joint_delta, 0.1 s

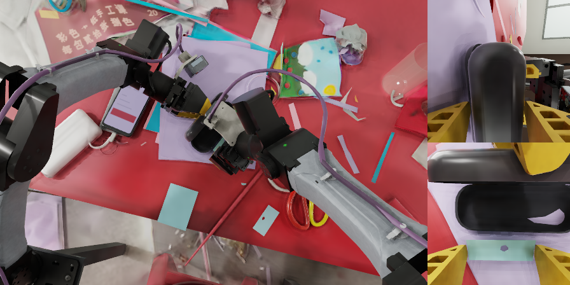R joints 43 120 82 -25 -12 -19, 333 8 36, 18 46 -87, 91 -42 -3, 62. L joints -17 135 90 -33 71 -8, 385 69 51, -21 -93 -32, -15 -29 94, 50. Camera 147 9 736, 25 4 -97, 21 -98 2

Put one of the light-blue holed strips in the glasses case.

R493467507528502510495 L500500500500500500496
